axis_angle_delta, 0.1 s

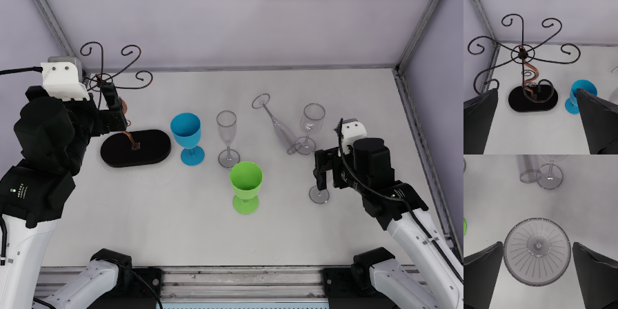R 248 -230 173, 78 23 -58, 29 -96 0, 79. L 261 288 421, 98 6 -18, 6 -100 -1, 90. Camera -184 2 958, 51 2 -86, 0 -100 -3

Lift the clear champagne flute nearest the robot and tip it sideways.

right position: 0.4 0.1 -0.1; rotation: -0.50 0.87 -0.02 0.4; gripper: 7.7
left position: 0.0 0.0 -0.1; rotation: -0.36 0.13 0.92 0.1
